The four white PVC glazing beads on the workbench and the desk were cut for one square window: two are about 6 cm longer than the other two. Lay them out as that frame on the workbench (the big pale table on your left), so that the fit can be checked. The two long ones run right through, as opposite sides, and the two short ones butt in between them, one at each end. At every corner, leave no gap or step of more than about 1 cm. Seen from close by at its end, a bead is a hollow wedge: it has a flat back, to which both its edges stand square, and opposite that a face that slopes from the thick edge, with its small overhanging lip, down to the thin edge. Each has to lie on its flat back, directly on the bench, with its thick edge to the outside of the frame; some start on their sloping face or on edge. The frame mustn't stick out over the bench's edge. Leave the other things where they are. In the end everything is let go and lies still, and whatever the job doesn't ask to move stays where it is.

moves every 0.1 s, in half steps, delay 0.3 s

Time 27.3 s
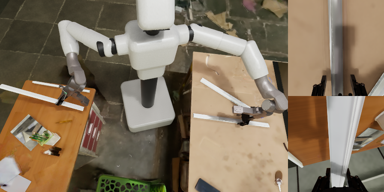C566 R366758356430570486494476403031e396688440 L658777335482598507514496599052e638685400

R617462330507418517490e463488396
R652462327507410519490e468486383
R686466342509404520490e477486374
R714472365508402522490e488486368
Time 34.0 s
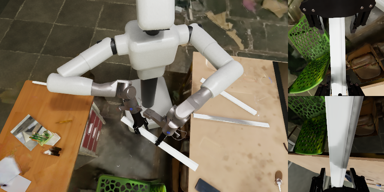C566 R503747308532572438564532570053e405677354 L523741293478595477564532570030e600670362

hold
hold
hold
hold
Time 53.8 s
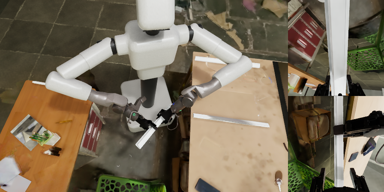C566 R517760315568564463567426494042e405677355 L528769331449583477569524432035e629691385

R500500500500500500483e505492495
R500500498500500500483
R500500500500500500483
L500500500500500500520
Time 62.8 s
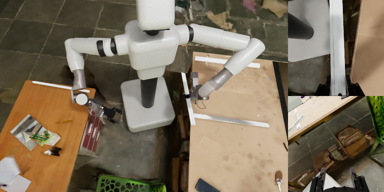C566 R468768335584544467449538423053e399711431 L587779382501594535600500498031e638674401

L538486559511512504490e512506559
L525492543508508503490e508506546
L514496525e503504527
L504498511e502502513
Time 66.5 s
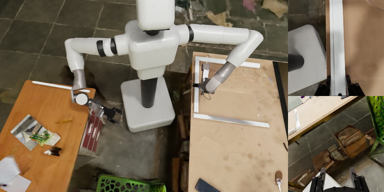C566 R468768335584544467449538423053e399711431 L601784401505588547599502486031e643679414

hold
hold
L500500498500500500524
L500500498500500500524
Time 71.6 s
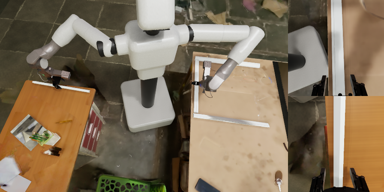C566 R355783404511599499481501402053e405690452 L600776401506588547599501486052e643675417

R503512496
R501512496
R501508496
R501508496
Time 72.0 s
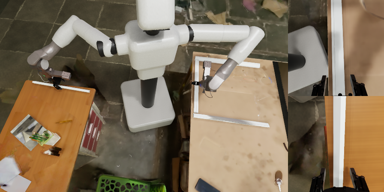C566 R355785404511599499481501402053e405691452 L600776401506588547599501486052e643675417

R501510496
R503512496
R503512494
R501512496
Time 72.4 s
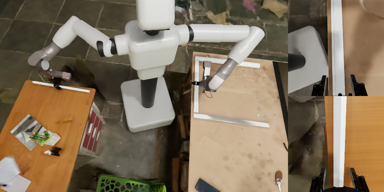C566 R355787404511599499481501402053e405692452 L600776401506588547599501486052e643675417

R501512496
R501512496
R503512494
R503512494
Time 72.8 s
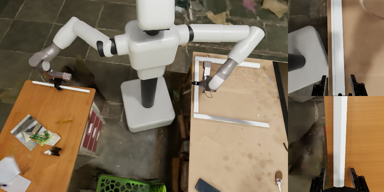C566 R355789404511599499481501402053e405693451 L600776401506588547599501486052e643675417

R501512496
R501512496
R501512496
R501508496
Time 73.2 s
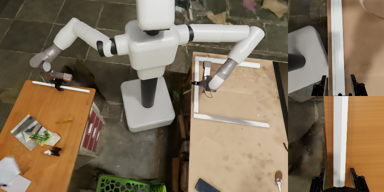C566 R355791404511599499481501402053e405694451 L600776401506588547599501486052e643675417

R501504496
R501502494
R503502494
R500500498
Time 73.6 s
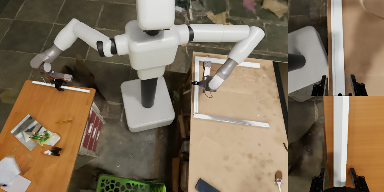C566 R355793404511599499481501402053e404695450 L600776401506588547599501486052e643675417

hold
hold
R500500498500500500460
R500500498500500500460
R500500500500500500460
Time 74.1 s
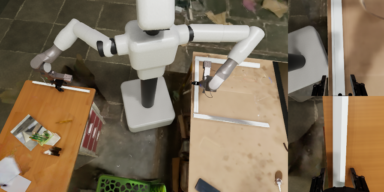C566 R355793404511599499481501402053e404695450 L600776401506588547599501486052e643675417

R500500500500500500478
R500500500500500500483
R500500500500500500483
R500500500500500500483
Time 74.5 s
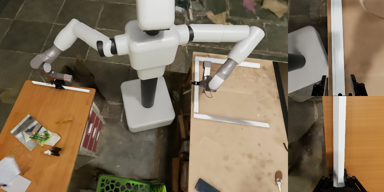C566 R355793403511599499482501402018e404695450 L600776401506588547599501486052e643675417

R500476500
R500450500
R507432485491490507490
R517428471482480511490
R523426461478474512490
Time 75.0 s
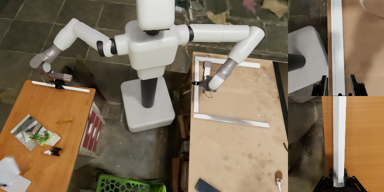C566 R355788402512599498482500402018e405693452 L600776401506588547599501486052e643675417

R521426461478474512490
R521428459478476512490e537506531
R521428461478476512490e536512527
R512456476485486505490
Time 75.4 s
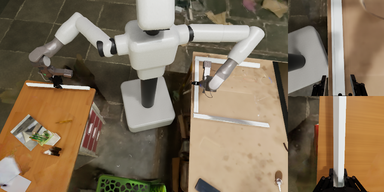C566 R359776395506599486497486401018e410690457 L600776401506588547599501486052e643675417

R503484492496498501490
hold
hold
R497500504
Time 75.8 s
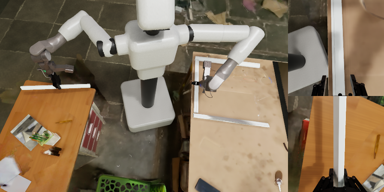C566 R362765389503597475510475404018e415690461 L600776401506588547599501486052e643675417

R497500504
hold
R512502490496498497490e500502500
R549508452486496485490e498508498
R602514402471492469490e492516490
R653510358459490454490e487524483
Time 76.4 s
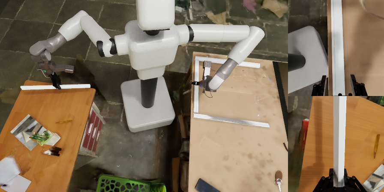C566 R363765388503597474510474404018e415691461 L600776401506588547599501486052e643675417

R695488337452490439490e483530479
R726454330446492426490e480534474
R735416338448498414490e479536470
R728380357452504402490e478538466
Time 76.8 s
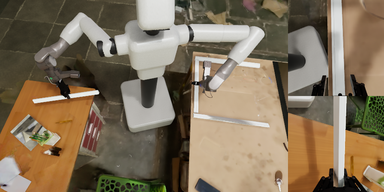C566 R392765362534580450501446416018e413694458 L600776401506588547599501486052e643675417

R700356378461510396490e478538464
R661348402474514392490e479536460
R620358419486518392490e479534458
R580388435500520394490e481532458
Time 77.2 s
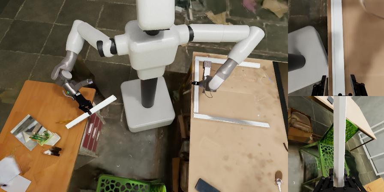C566 R436741331566520427453435440018e409701452 L600776401506588547599501486052e643675417

R552424446513520401490e483528458
R538462454525516413490e483524460
R535496463533512425490e486520463
R533518475535510437490e487518467
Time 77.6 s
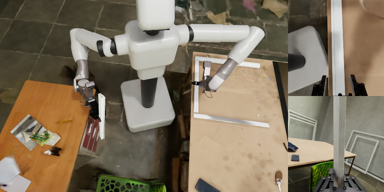C566 R451717316547473416412489455018e405707445 L600776401506588547599501486052e643675417

R531530485531506451490e490514474
R530528493524502466490e494510479
R521516498516502480490e496506487
R512502500505500493490e497502493
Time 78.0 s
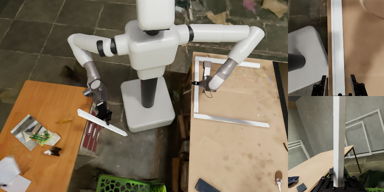C566 R456720310526478406415541467018e402710439 L600776401506588547599501486052e643675417

R506498499
R502498498
hold
hold
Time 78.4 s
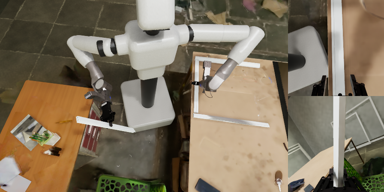C566 R458723310523483404419550471018e401711437 L600776401506588547599501486052e643675417

hold
L494500497502498502500e499500496
L475498492501492506500e498498487
L446494483502482511500e495496473
L418488471504474515500e493496460
L392484457504468521500e489498447
L366478444506462525500e484500438
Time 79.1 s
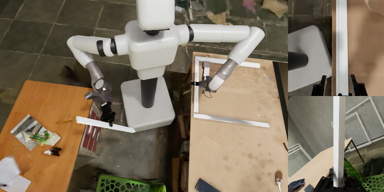C566 R459723310523482404419550471018e401711437 L594776400498588548600506493052e642675414

L346470427505456529500e478502429
L325458409506450534500e473506424
L313448394508446534500e465512419
L306440381508444536500e458516416
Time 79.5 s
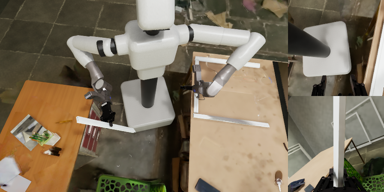C566 R459723310523482404419550471018e401711437 L567770389467582547594525523052e639675403

L303430370510442536500e452520416
L309424363512442535500e443526417
L319422363514440535500e438530422
L332424367519440532500e433534429
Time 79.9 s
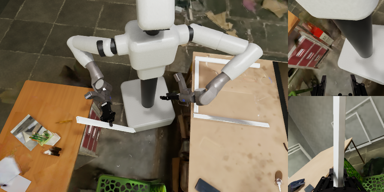C566 R459723310523482404419550471018e401711437 L526757364430565529566543562052e631678388

L351432377521444528500e430538435
L367442388522448524500e427538443
L387456405525450519500e427538451
L402468424528456513500e430536459
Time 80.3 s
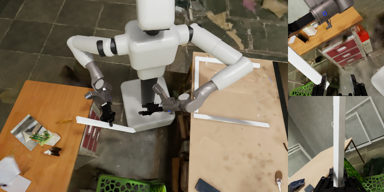C566 R459723310523482404419550471018e401711437 L492741335410544499520543588052e619684373

L416478445529464509500e433534466
L430488459525468506500e440530473
L443494476524474504500e447526481
L453500488520482501500e456522486
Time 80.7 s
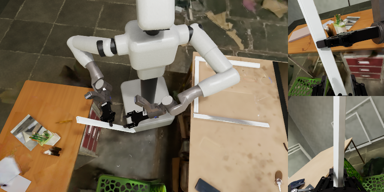C566 R459723310523482404419550471018e401711437 L472735317411538476485524596052e605690365

L467500492514488500500e467516490
L480500497508494501500e481510495
L490498498e492504499
hold
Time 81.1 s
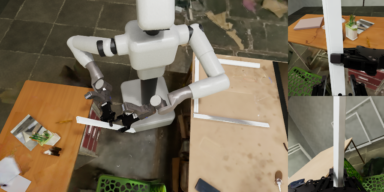C566 R459723310523482404419550471018e401711437 L464734314414541469471511595052e597694361

hold
hold
hold
hold
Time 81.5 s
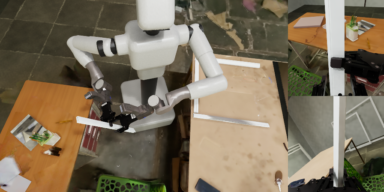C566 R459723310523482404419550471018e401711437 L462734313414541469470509595052e595695361

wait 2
L500500500500500500460
L500502500500500500460
L500502500500500500460
L499500504500500500469
L499500504500500500469
L499500504500502500469
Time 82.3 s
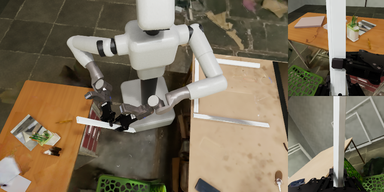C566 R459723310524482404419550471018e401711437 L462734313415541468469509595032e595695361

hold
hold
hold
hold
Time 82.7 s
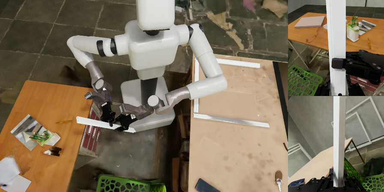C566 R459723310524482404419550471018e401711437 L462734313415541468469509595032e595695361

R500500500500500500537
R500500500500500500537
R500500500500500500530
R500500500500500500510 L501500494
L501500494
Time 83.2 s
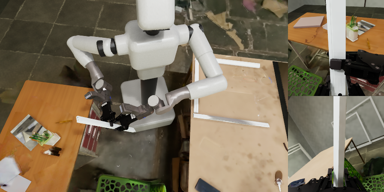C566 R459723310524482404419550471044e401711437 L462734314414541469470509595032e595695361

hold
hold
hold
L527510472499496496490e510494502
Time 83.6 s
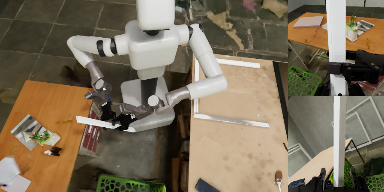C566 R459723310524482404419550471053e401711437 L462735313414541469470509595032e596695361

L604540402493486481490e539476511
L725566314486472463490e575454525
L677546358490478474490e557466520
L751536343489470468490e569458532
L881532331492464452490e592440555
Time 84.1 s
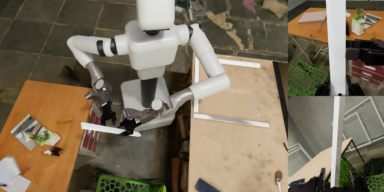C566 R459723310524482404419550471053e401711437 L482742296423550461465518592032e601691363

L820516355494462462490e573454547
L850488405498458465490e567456556
L705492465502482478490e541470535
L852472458501456470490e562464564
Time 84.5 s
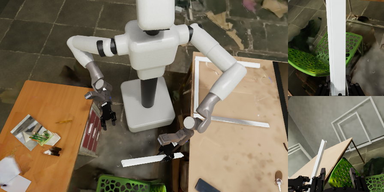C566 R459723310524482404419550471053e401711437 L543748265450564442451534580032e616682371

L706482495503478482490e536476539
L802466512504460478490e548474561
L787470552511466482490e544474560
L717472534504470489490e531484546
